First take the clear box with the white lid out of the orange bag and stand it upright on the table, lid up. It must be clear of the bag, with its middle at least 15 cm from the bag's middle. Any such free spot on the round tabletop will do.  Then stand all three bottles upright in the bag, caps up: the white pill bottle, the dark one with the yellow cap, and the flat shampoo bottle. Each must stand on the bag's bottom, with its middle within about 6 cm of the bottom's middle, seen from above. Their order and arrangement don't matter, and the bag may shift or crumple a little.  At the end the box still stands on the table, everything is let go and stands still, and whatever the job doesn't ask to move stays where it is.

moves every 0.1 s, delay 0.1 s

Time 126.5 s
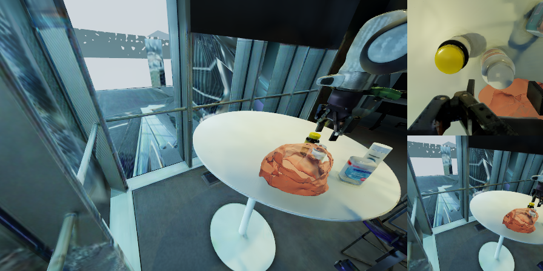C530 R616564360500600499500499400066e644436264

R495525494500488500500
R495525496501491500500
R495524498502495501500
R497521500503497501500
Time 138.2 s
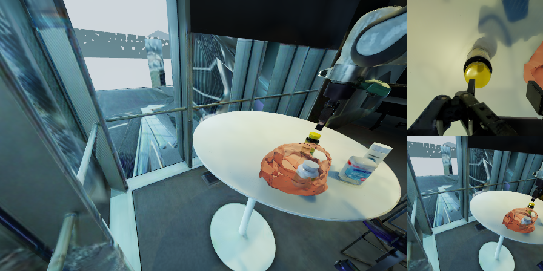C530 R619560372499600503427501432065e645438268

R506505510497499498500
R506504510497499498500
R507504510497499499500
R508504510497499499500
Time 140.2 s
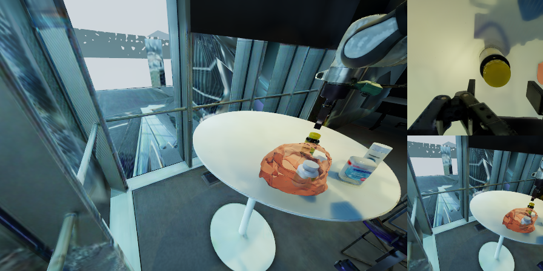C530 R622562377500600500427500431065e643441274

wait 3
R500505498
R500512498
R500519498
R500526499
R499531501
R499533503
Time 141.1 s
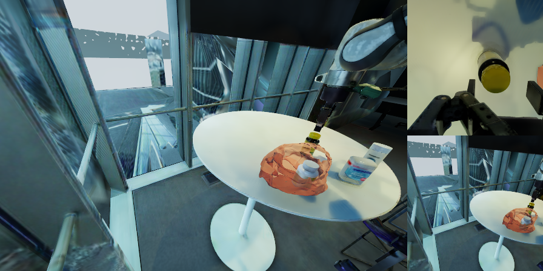C530 R623565376500600498427498432065e643442275

R499528504
R499521504
R498514504
R498509503
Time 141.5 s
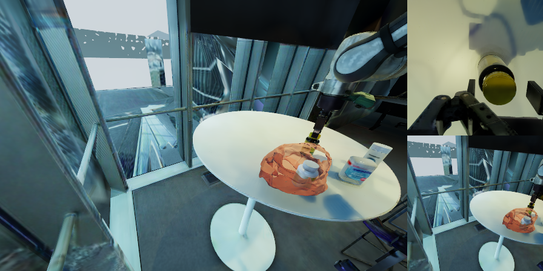C530 R623572376501600497427498432065e642444278

R498507503
R498506503
R498507503503500501460
R498507503503500501460
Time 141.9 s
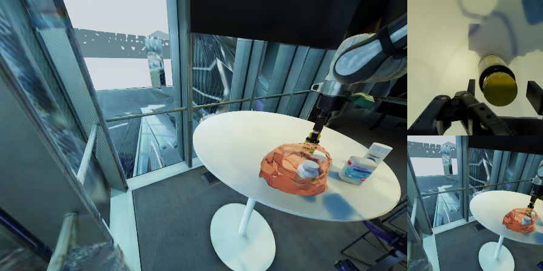C530 R623572376500600497427499432063e641444278

R498507503503499500460
R498506502502499500460
R499506502502499500460
R499507501502500500460
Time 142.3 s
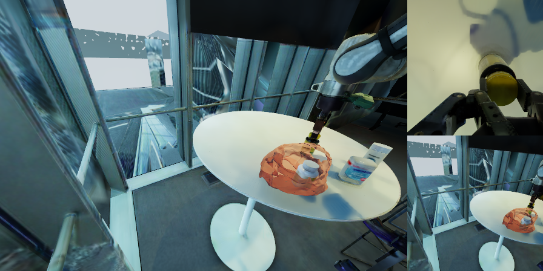C530 R623573377500600498427499431040e641444278

R499506501502500500460
R500506499501500500460
R500492498
R500477498
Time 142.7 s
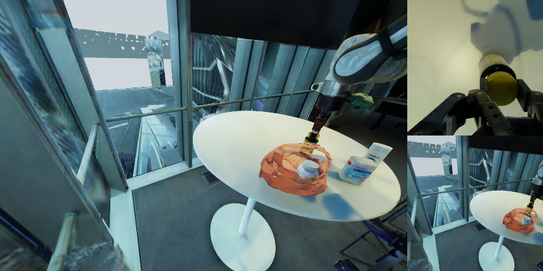C530 R622572377500600500427500431040e642444278

R500467498
R501457498
R502462496
R503471495
R504481495
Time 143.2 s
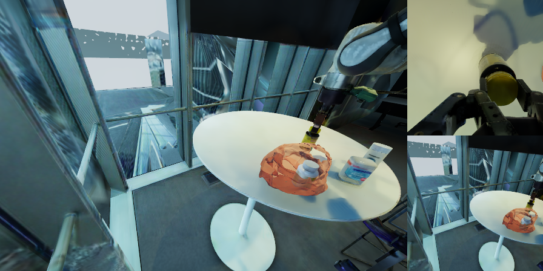C530 R621565378498600501427500431040e643442275

R504488495
R504491495498500498490
R504491497
R503492499
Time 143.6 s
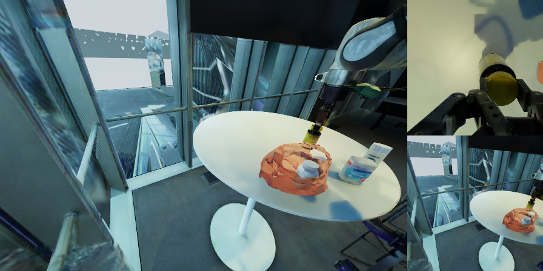C530 R622563377499600500428499431040e643441274

R502494500
R502497500
hold
hold
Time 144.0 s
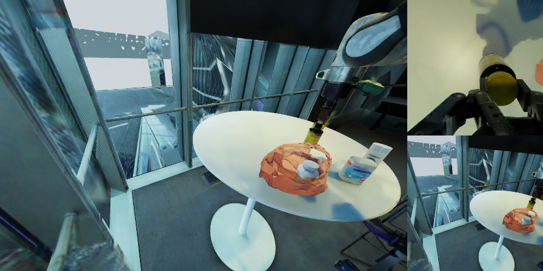C530 R622561377500600500428500431040e644440273

R501502501
R500502501
R500502501
R500502501
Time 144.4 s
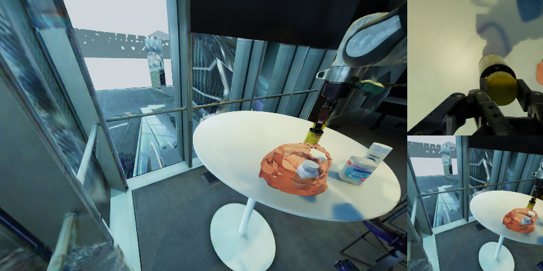C530 R622561377500600500427500431040e644440272

R500502501
R500502501
R500502501
R500502501
R494490495
R487477489
R477459480
R469442472
R464432466
R463429462
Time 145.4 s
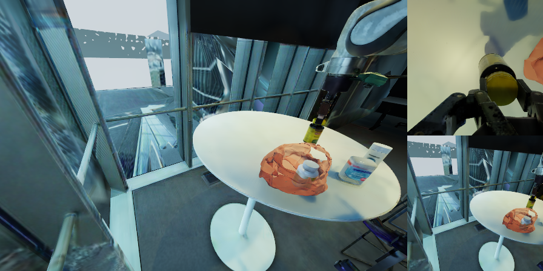C530 R615550372501600499427500431040e645437266

R464444461
R466461461
R467476462
R477489470
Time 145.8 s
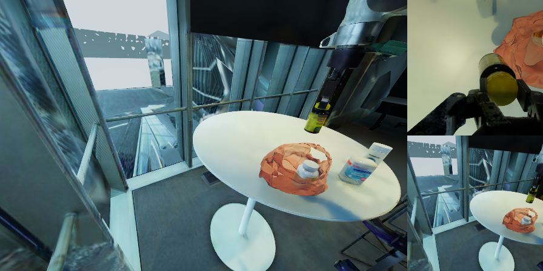C530 R605535364500600500427500432040e647433257

R477495469
R475498468
R469498463
R475497469
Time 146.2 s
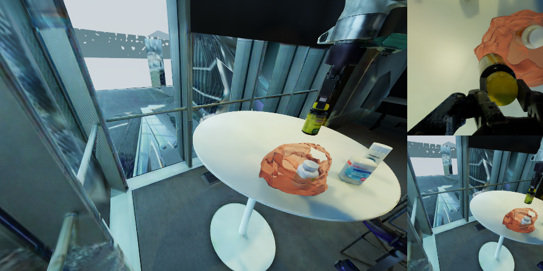C530 R597534356500600499427500432040e647432254

R474497468
R474496467
R470497464
R476497470
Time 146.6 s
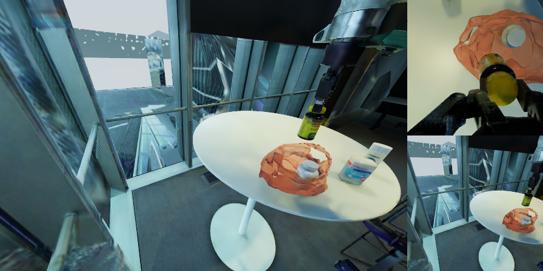C530 R587534347501600499427500432040e646432251

R475499469
R473501468
R469503465
R476502472
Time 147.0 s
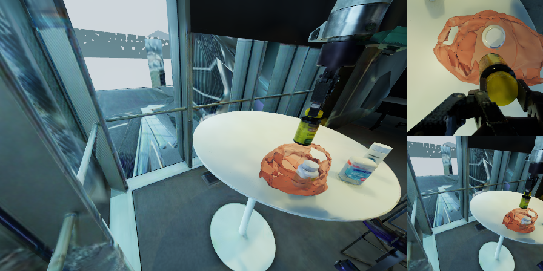C530 R578535339501600498427500432040e645431248

R482515479
R489528486
R491540489
R492548493
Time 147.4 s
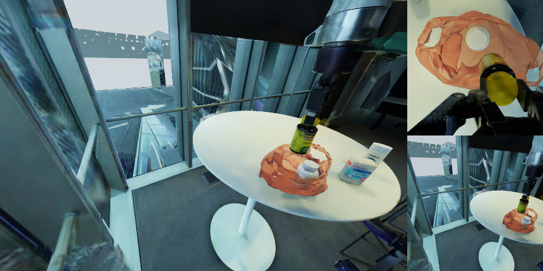C530 R574539334502600499427500431040e644431248

R493552496
R493553498
R494539500
R494535500
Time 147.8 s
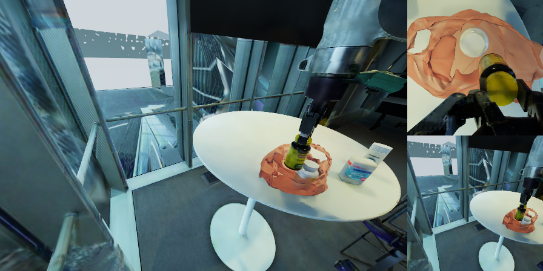C530 R574555332501600498427500432040e641433252

R495531501
R495530500
R496526500
R496522500
